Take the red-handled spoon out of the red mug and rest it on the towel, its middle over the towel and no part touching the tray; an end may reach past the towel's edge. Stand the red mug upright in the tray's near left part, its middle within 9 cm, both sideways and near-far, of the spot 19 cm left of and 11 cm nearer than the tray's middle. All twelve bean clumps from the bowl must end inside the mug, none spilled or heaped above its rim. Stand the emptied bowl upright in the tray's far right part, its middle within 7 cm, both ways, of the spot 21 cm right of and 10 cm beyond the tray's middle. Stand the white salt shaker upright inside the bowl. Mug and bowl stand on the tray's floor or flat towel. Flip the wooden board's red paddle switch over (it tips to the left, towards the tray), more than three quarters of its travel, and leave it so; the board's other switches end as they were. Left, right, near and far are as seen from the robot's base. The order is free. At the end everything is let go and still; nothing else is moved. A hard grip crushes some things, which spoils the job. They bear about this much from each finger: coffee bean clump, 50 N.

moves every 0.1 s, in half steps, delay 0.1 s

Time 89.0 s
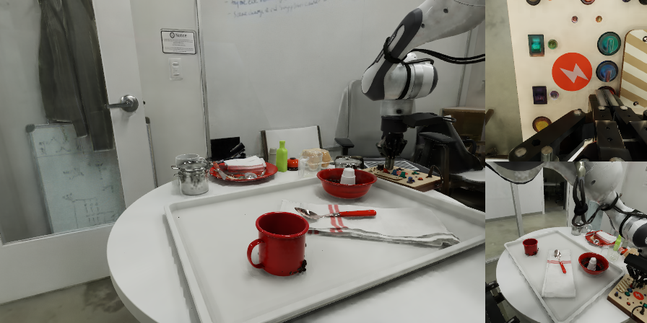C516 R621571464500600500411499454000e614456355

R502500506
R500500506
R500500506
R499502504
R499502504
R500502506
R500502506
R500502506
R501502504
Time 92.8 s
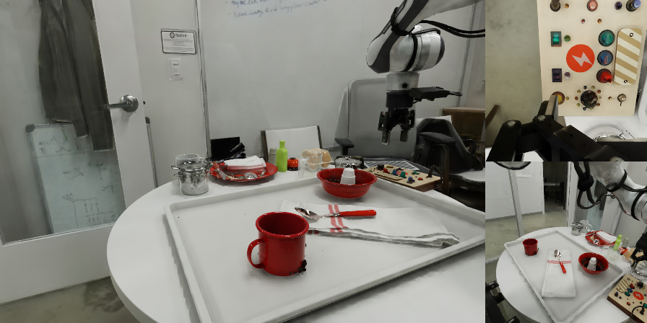C516 R624552465500600499412499453084e616449353

hold
R499502504
R499502504
hold
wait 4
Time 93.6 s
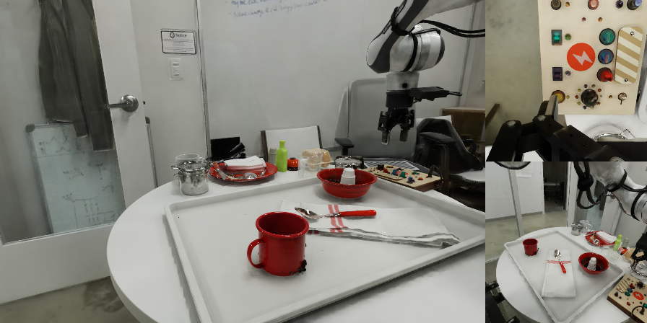C516 R624552466500600499412499453084e616449352

hold
hold
hold
hold
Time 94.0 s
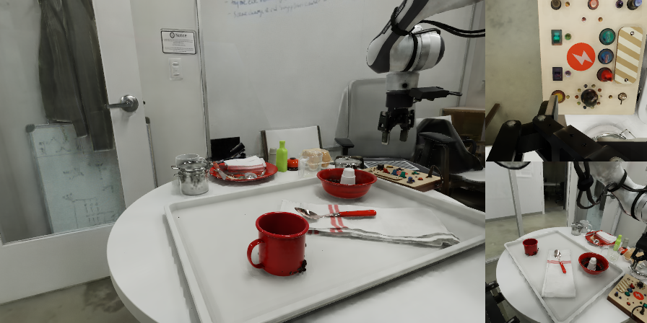C516 R624552466500600499412499453084e616449352

hold
hold
hold
hold
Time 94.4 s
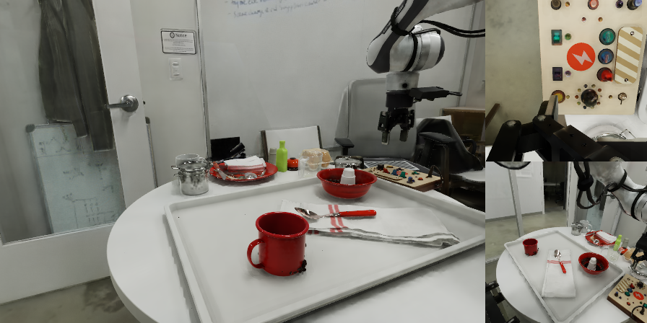C516 R624552466500600499412499453084e616449352

hold
hold
hold
hold
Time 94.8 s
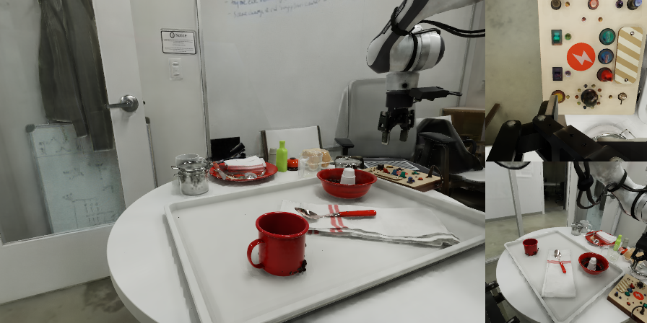C516 R624552466500600499412499453084e616449352

done
